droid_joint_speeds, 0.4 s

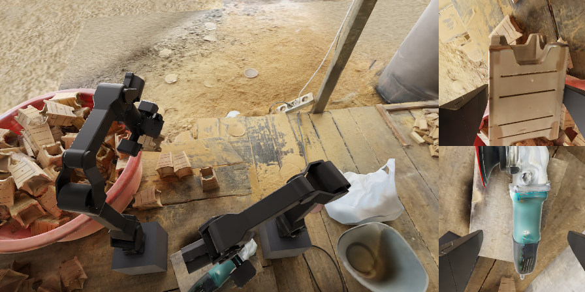R joints 109 83 57 -65 0 167, -76 -39 262, 0 -1 -100, -85 -53 1, 86. L joints -13 90 90 -79 -1 100, 303 196 381, 19 -2 -98, -91 38 -19, 70. Camera -192 -24 1009, 56 -4 -83, -10 -99 -2

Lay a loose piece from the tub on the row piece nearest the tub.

[0.00, 0.00, 0.00, 0.00, 0.00, 0.00, 0.00, -0.23, 0.62, 0.31, -0.01, -0.12, 1.14, 0.66]
